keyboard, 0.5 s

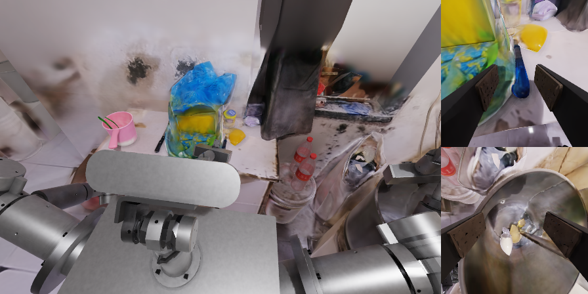R 666 613 404, 41 87 27, 91 -37 -19, 78. L -8 698 651, 19 62 76, 96 4 -28, 47. Camera 982, 0 72 69, 100 0 0

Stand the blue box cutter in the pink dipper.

L> d8 f4 s1 l2 z6
